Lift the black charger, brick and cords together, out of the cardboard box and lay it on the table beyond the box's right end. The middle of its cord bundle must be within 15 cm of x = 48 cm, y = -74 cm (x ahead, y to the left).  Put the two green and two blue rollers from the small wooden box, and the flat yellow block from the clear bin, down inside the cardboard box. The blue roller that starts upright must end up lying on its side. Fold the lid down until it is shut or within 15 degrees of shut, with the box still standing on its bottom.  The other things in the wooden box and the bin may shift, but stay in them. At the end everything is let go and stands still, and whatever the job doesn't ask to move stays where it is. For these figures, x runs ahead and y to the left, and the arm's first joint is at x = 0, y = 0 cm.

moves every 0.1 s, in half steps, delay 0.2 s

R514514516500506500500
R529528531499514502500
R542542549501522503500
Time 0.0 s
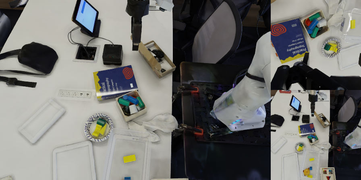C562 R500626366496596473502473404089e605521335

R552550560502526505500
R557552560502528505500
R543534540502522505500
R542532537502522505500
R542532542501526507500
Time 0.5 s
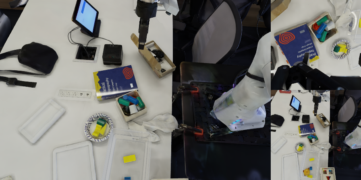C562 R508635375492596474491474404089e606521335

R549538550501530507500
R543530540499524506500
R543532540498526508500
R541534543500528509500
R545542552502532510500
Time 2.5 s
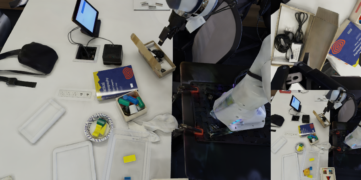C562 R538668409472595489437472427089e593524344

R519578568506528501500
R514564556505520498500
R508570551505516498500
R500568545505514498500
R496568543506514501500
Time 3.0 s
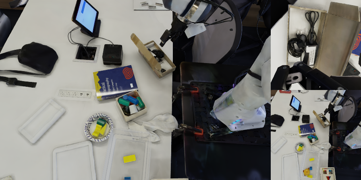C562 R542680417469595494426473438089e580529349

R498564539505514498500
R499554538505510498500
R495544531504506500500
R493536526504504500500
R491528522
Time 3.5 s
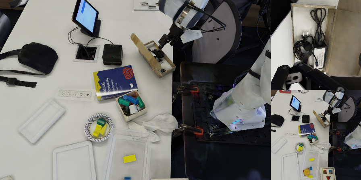C562 R543690421470595497421473444089e569536355

R490524520
R491522518
R491522518
R492522516
R494516517
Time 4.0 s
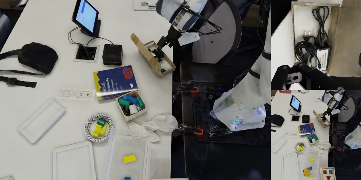C562 R542696423470595498421474445089e565540358

R494510515
R495504513
R495502513
R495500513
R498502513
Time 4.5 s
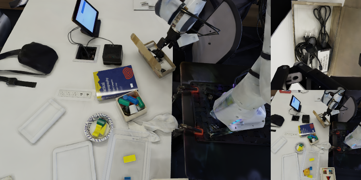C562 R541697423470595498421474445089e563542359

R500502509
R500502504
hold
hold
hold
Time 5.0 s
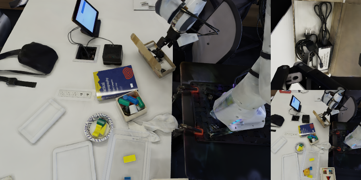C562 R541698425469595499421474445089e564542360

hold
hold
R494524499500500500479
R487548500500500500479
R481574502500498500460
R479592505501498498461
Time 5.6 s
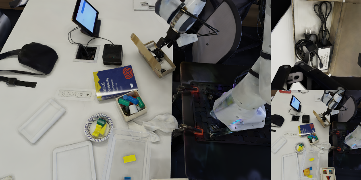C562 R540698425469595500421474445081e563544360

R483586507501498498471
R484578510501498498474
R485566512501498498484
R489544512500500500493
R489536512
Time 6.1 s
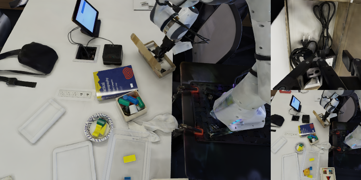C562 R537712423469595499421474445034e555553364

R488530510
R486528509
R490520506
R493518505
R493516505
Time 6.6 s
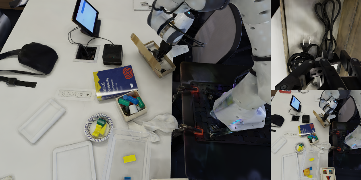C562 R535719424470595499421474445030e552560367

R493516505
R493518505
R493518505
R493514505
R495508504
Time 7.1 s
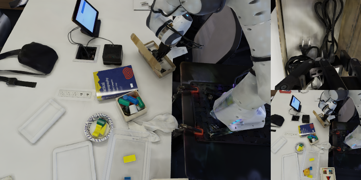C562 R534722424470595499421474445030e551562368

R497502505
R497500505
R497498505
R498498504
hold
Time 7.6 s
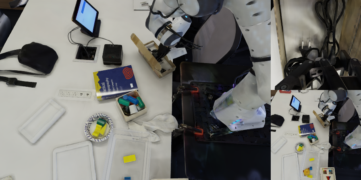C562 R534724425470595499421474445030e550564368

hold
hold
hold
hold
R498498499500500500470
R498498499500500500470
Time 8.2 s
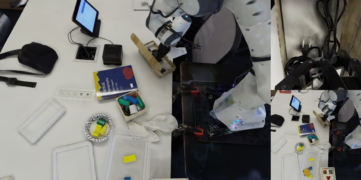C562 R534724425469595500421474445030e550564369

R498498499500500500473
R498498499500500500483
R498498499500500500485
R498498499500500500485
R498498499500500500485
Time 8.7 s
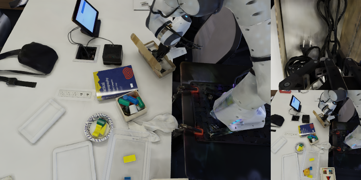C562 R533724425469595500421474445016e550563368

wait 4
R499480497
R500462496
R502442492
R505426489
R509402487
R513384488
R503378508
R492382529
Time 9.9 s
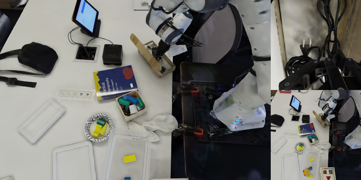C562 R532717425468595500421474444016e552559367

R481414551
R473448565
R470478572
R476496560
R476506569
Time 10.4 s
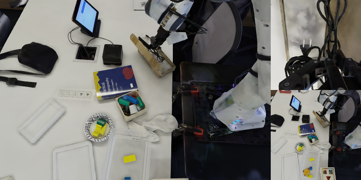C562 R528701433468595501421474444016e557550363

R473514578
R469514592
R477514580
R476514582
R474514586
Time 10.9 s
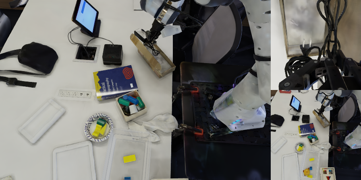C562 R521701445467595501421473444016e555555366

R468512594
R475512579
R473514583
R472514585498500495490
R467514595498498495490
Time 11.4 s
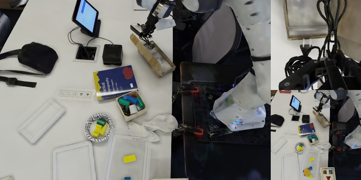C562 R515702458467594501421473444016e553564371

R475512579498498495490
R473514583496500494490
R472516585497500492490
R467516595497500492490
R475516579499500493490
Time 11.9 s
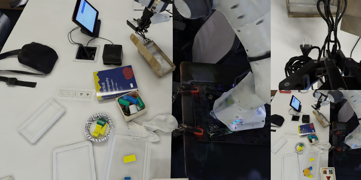C562 R508702471466594500422472444016e552573377

R475528579499500493490
R474540581499500493490
R479538568497498492490
R483548559499498493490
R489556548499498493490
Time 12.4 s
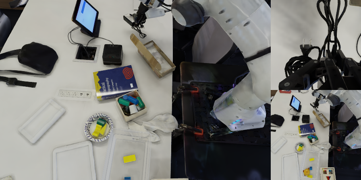C562 R502705484466594500422472445016e553586384

R492564538499500493490
R494568529499500493490
R496552521499500493490
R497548514499498493490
R499542511498498495490
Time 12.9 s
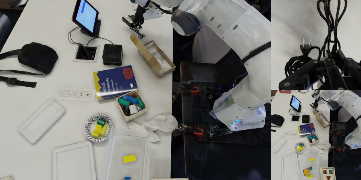C562 R500714490466594500422472445016e556600388

R500538509
R503530508
R504528506
R502524505498500495490
R503524504498500495490
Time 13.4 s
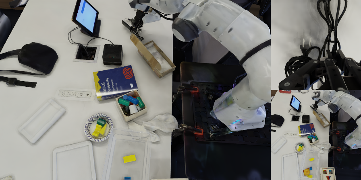C562 R500721491467594500422473444016e559609390

R503524504498500495490
R504524502
R504522502
R504516502
R504512502
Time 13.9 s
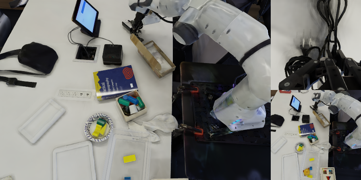C562 R499724492467594500422473444016e560613390

R505508503
R505504503
R506504501498500495490
R506504501498500495490
R504504500
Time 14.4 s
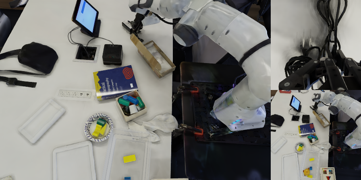C562 R499725492467594500422473444016e561615391

R503504499
hold
hold
hold
hold
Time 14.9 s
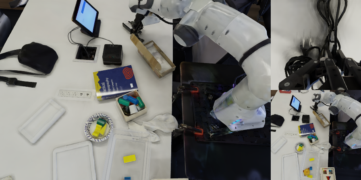C562 R500726492469595500421474444016e562616391

hold
R500500500500500500514
R500500500500500500514
R500500500500500500514
R501502498498500499507
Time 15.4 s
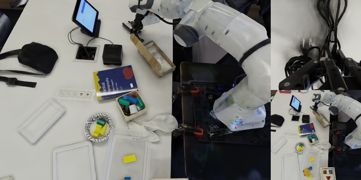C562 R500726492469595500421474444020e562616391

R505504496
R505506496
R504506497
R503506499
R501504498
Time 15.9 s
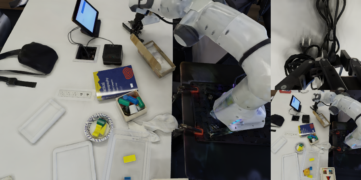C562 R500725492469595499421474444030e562617391

hold
hold
R504474502
R511450501
R519408498
R530374490
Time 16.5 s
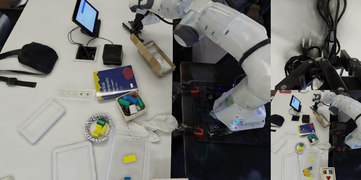C562 R500725492469595499421474444030e562613391

R533352461496494498500
R535344428494490499500
R529386421492492498505
R531400388489488499505
R534408364487482498500
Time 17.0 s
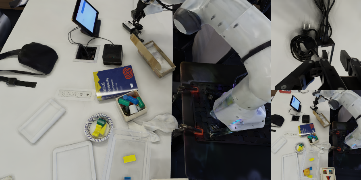C562 R502705494468595500422474443031e559598390

R534422355487482498500
R530428354489484499500
R528436357489486499500
R529452382493490501500
R528458384493490501500
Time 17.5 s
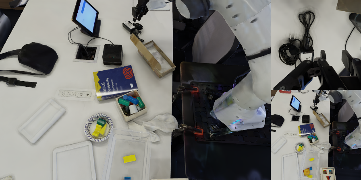C562 R503691478469595492427471439035e555576382

R528462384496492500500
R526462379496490500500
R523466397500492500500
R522466395500492500505
R523466393502494501505
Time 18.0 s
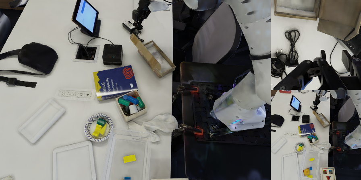C562 R503686461469594485430467437035e555563373

R523466384499494502500
R524470400502494501500
R524470396502492501500
R523472393502492501500
R523472384499492502500
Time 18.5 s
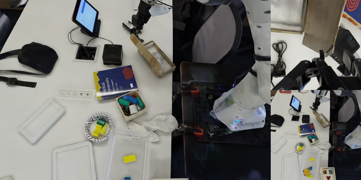C562 R503682446470594482432466435040e556553366

R524476400501494503500
R525476398501492503500
R525478394501492503500
R523480384499490502500
R522482399499492502500
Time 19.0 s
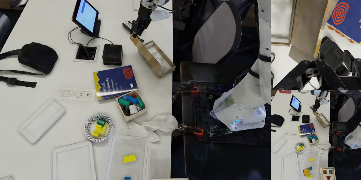C562 R503679432471593479435464433040e559545359

R520486396501492503507
R519490393501492503507
R520492382499490502505
R520492400499492502500
R521496398499492502500
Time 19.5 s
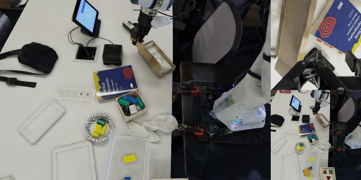C562 R503678416472593475438463431048e563540353

R522502396498492504500
R522506388498490504500
R520504404500492504500
R515510404500492504500
R513518404500492504500
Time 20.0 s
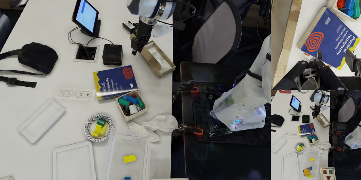C562 R503679400474592471442461429047e565536348

R514524395497492505500
R513522412500494504500
R515526413500496504500
R513530412500496504500
R515536404500494504500
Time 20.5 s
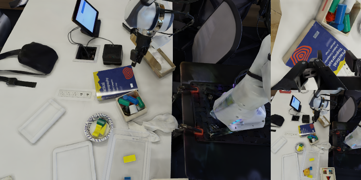C562 R502684385476591466446459427047e564536345

R516532421501496503500
R517544428501496503500
R514548438502496501500
R514552442
R515552449504496500500
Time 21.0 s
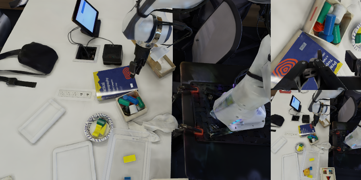C562 R500689371476590462449456426047e562537343

R515544458
R514538469
R511532479
R510528485505502503500
R510528489505502503500
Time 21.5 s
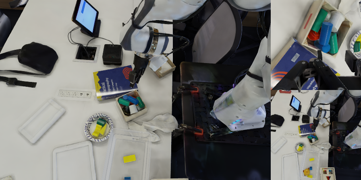C562 R500696363478589460451455425047e558540342

R510528489506502501500
R512528490506502501500
R512528490506500501500
R513522493506500501500
R513516496506502501500
